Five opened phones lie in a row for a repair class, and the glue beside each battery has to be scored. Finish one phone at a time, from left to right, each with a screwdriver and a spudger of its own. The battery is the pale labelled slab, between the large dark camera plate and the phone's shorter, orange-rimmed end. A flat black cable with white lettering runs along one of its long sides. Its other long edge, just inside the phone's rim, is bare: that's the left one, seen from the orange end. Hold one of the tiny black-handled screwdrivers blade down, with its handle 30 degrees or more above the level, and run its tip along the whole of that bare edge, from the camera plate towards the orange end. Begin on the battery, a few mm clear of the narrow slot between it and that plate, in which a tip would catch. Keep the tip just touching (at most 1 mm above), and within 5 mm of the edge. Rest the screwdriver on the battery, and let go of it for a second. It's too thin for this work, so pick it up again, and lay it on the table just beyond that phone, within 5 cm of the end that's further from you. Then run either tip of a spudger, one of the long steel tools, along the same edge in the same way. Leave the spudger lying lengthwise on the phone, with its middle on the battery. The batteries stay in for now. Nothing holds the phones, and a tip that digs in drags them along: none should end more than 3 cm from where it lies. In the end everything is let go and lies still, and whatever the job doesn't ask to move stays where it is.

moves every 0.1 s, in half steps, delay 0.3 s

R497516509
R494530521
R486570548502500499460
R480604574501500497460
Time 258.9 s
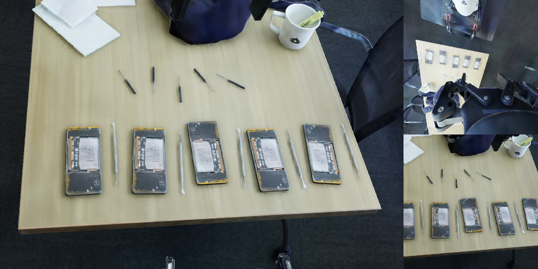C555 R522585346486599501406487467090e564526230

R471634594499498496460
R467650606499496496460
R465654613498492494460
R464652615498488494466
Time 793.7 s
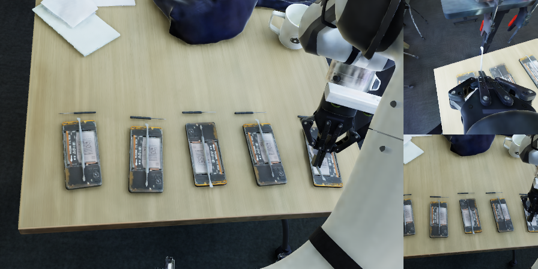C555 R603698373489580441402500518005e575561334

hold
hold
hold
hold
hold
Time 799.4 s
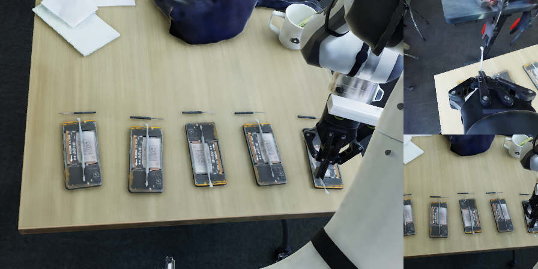C555 R603698366490580441401500517005e575557331

hold
hold
hold
R499500498
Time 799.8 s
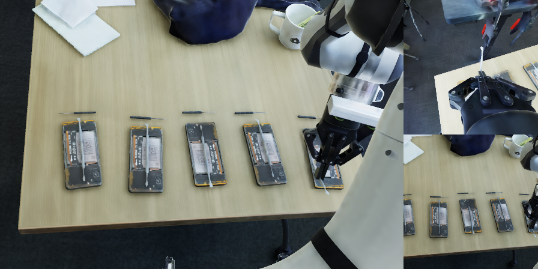C555 R603698366490580441401500517005e575557331

R501498497
hold
R499500496
hold
R499500496
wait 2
R499500496
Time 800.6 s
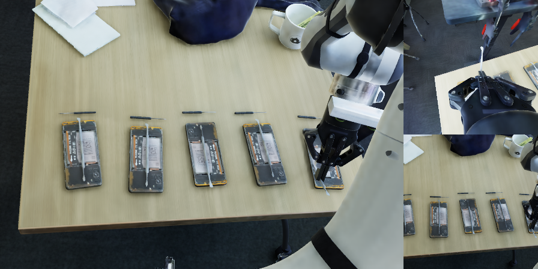C555 R603698365490580441401500517005e575556331

hold
R499500496
hold
R499500496
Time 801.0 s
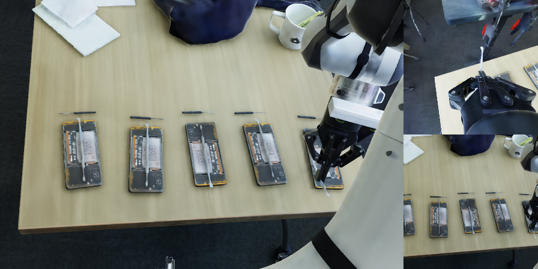C555 R603698364490580441401500517005e575556331

hold
R499498496
R499498496
hold
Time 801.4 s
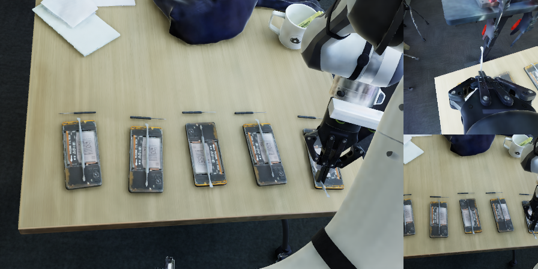C555 R603698364490580441401500517005e575556331

R501500497
R501500497
R501500497
R499500496
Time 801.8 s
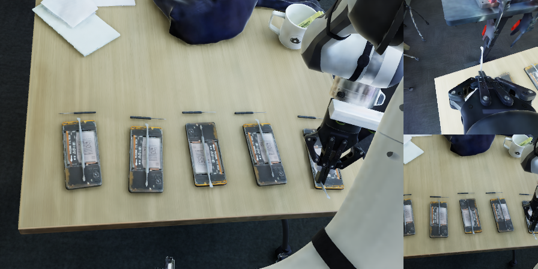C555 R603698363490580441401500517005e575556330

hold
R499500496
hold
R501498497
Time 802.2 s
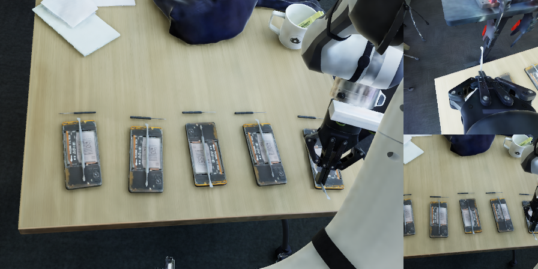C555 R603698363490580441401500517005e575555330

R501500497
R501500497
R499500496
R499500496
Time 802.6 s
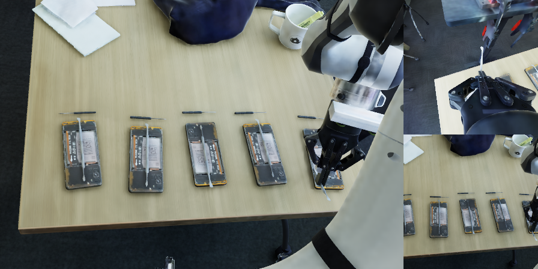C555 R603698362490580441401500517005e575555330

R499500496
R501500497
R501500497
R501500497
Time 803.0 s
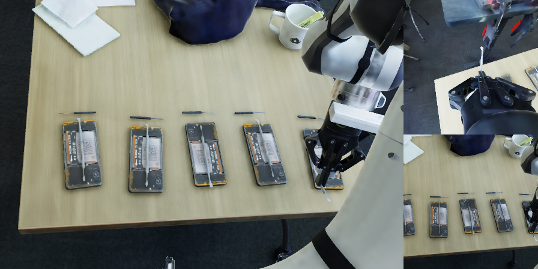C555 R603698362490580441401500517005e575555330

R502500496
R501500494
R499500496
R499500496
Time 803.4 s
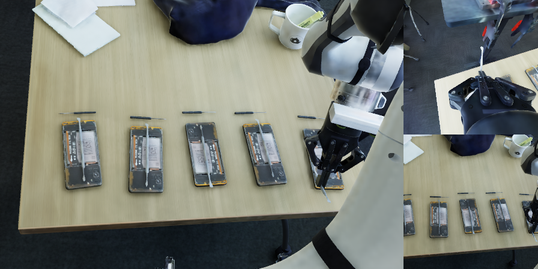C555 R603698361490580441401500517005e575554330

hold
R501500497
R501500497
R499500496
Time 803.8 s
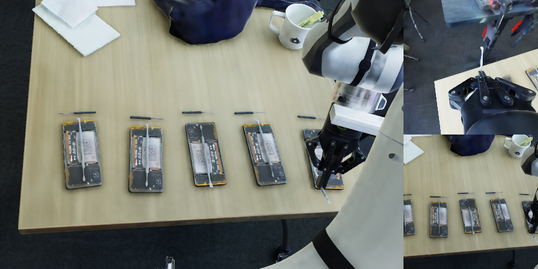C555 R603698361490580441401500517005e575554329

R499500496
R499500496
R501500494
R502500496
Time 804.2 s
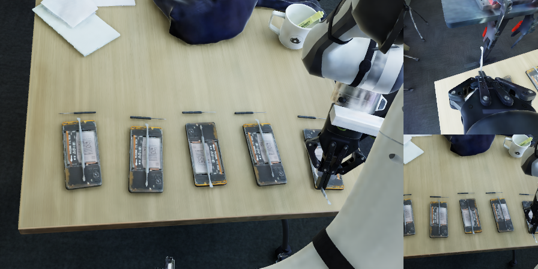C555 R603698360490580441401500517005e575554329

R501500497
R501500497
R501500497
R499500496
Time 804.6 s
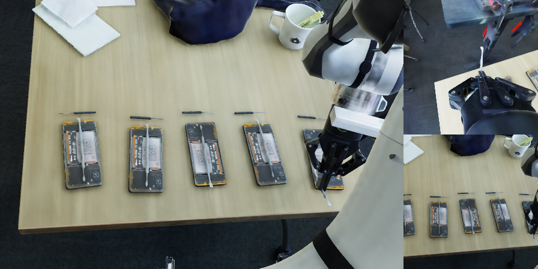C555 R603698359490580441401500517005e575554329

R499500496
R499500496
R501500497
R501500497
R502500496
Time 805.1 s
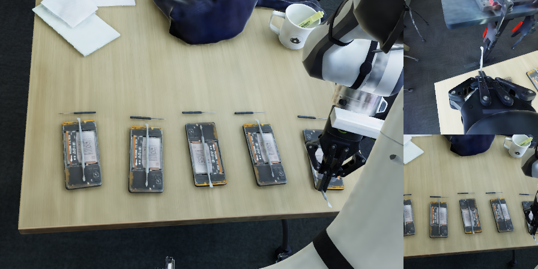C555 R603698359490580441401500517005e575553329

R502500496
R499500496
R499500496
R499498496
hold
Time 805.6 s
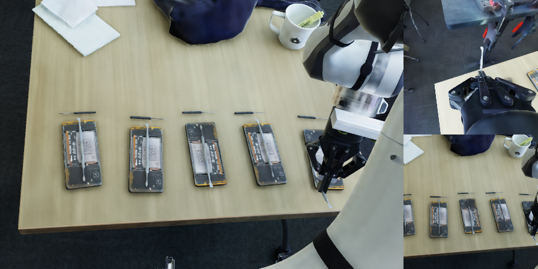C555 R604698358490580441401500517005e575553329

R501500497
hold
hold
hold
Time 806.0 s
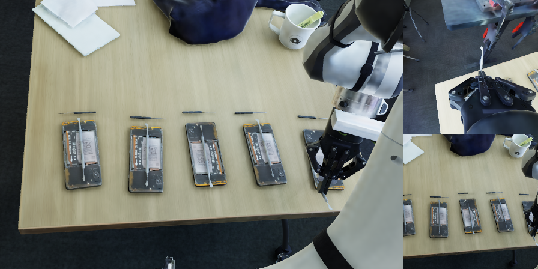C555 R604698357490580441401500517005e575553328

hold
R499500498
R501500497
hold
R501500497
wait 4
R502488506503498501496
R504476514507498500496
R510480529522492497496
R516486542537488494496
R518498553549484494496
R518506555554484495496
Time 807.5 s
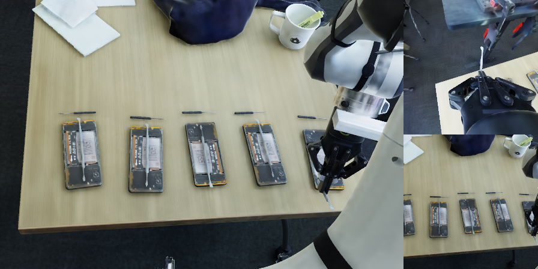C555 R604697358490581443401499516005e575551327

R517518558555482497496
R517526561557482498496
R516536567556482501496
R515544569554484505496
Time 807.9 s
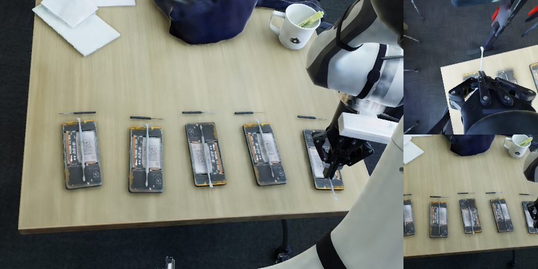C555 R609698368498594465400501507005e575546323

R512544562537490504496
R511548553522494504496
R504542538509498503496
R497536531505500504496
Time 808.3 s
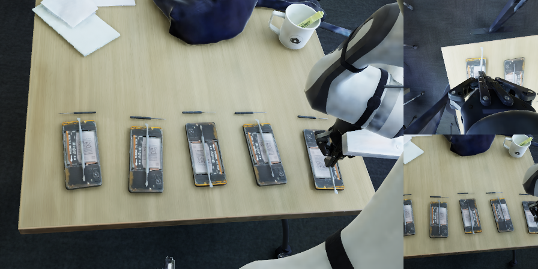C555 R612702378501600493400501497005e579545320

R494530528
R496524522
R497522521
R498522518
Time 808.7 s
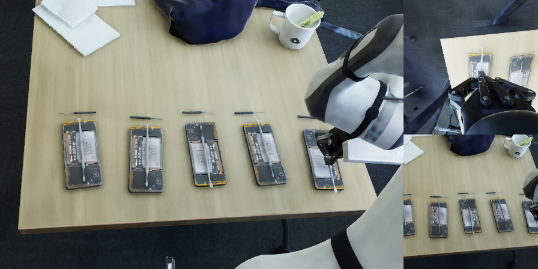C555 R614705381502600499400501494005e582547321

R498524518
R497524517
R497526517
R497524517
R498524518
R498524518
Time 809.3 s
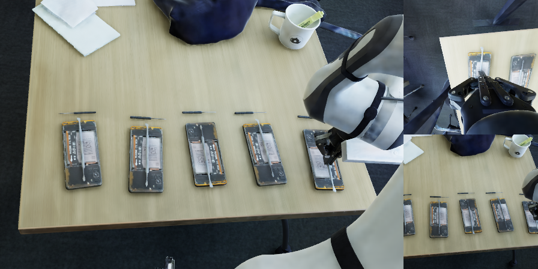C555 R613706381502600499400501494005e583548322

R498524518
R498524518
R497524517
R498522516
R499516510
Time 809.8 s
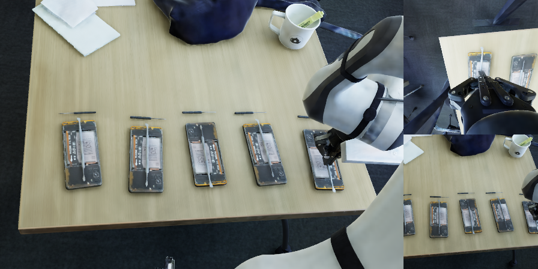C555 R613706381501600499400501494005e583549322

R502508506
hold
hold
R498498497
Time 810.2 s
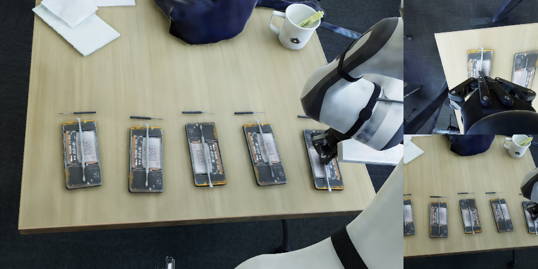C555 R613709383500600500400500495005e584551324

R498498497
R498498497
R498498497
R499498496
R499498496
R499498496
R499498496
R499498496
R498498497
R498498497
R499498496
R499498496
R498496497
R498496497
R499496498
R499496498
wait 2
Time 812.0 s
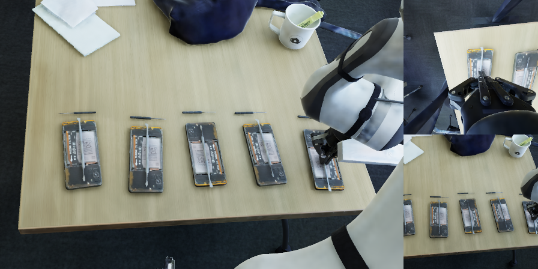C555 R613710384500600500400500495005e584552324

R501496502500500500514
R502496503500500500514
R501498502500500500513
hold
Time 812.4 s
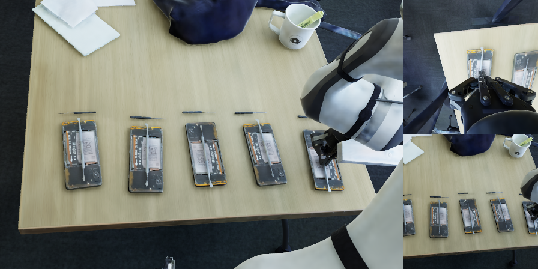C555 R613710383500600500400500495005e584552324

hold
hold
R500486500
R500470500
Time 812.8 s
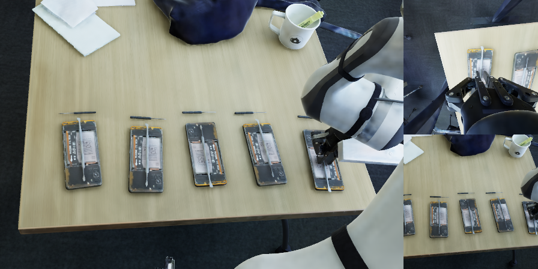C555 R613709384500600500400500495019e584551323

R499426498500500500540
R499388496498500501540
R497358492498500501540
R496342491497500499540
R496368486497500499539
R493400483497500499529
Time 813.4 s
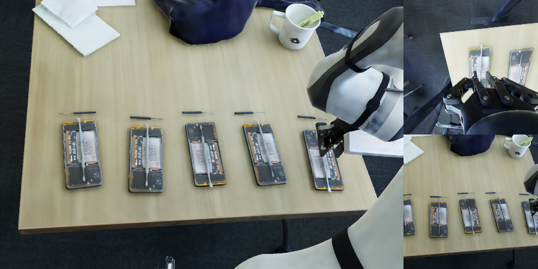C555 R614700385500600501400500495037e582546320

R493446483497500499518
R496480486496500501509
R498498489
R500506493
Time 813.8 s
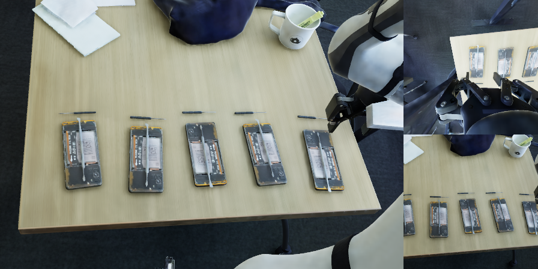C555 R614680385500600502400500495076e577535309

R501504497
R502504499
R503502501
R504502502
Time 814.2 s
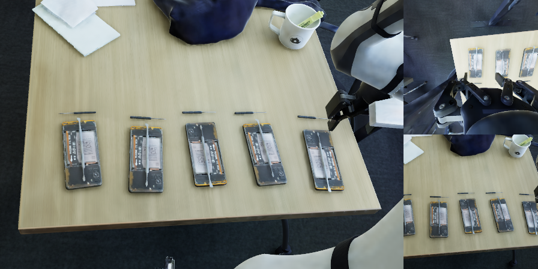C555 R613679384499600501400500495080e576533307

R504502502
R505502504
R505502504
R503502505
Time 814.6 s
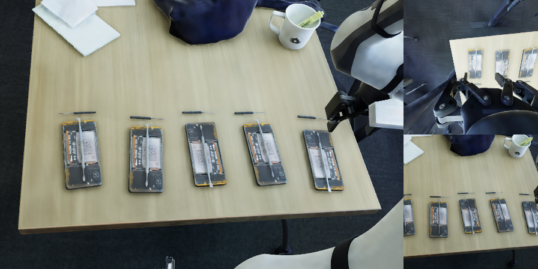C555 R613679383499600500400499495080e576533307

R502502503
R502504503
R501504502
R501504502
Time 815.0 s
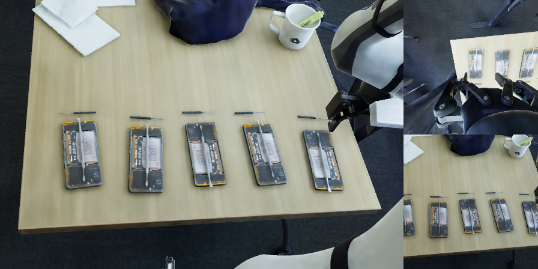C555 R613679383500600500400500495080e576533307

hold
hold
hold
hold
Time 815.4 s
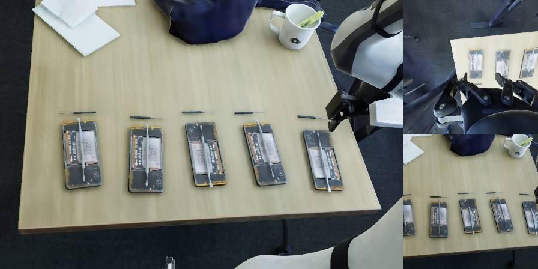C555 R613679383500600499400500495080e576533308

hold
hold
hold
hold
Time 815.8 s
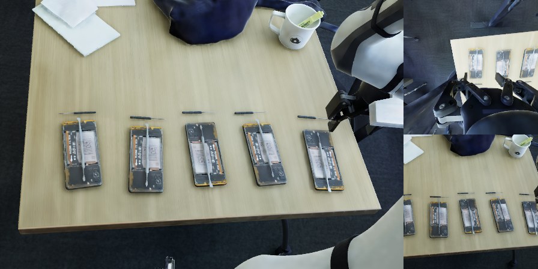C555 R613679384500600499400500495080e576533308

hold
hold
hold
hold
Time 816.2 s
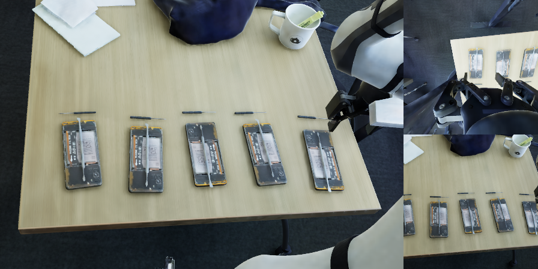C555 R613679384500600499400500495080e576533308

hold
hold
hold
hold
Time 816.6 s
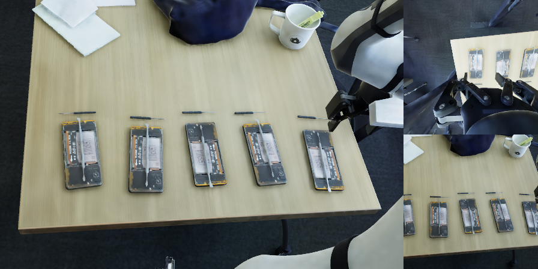C555 R613679384500600499400500495080e576533308

done
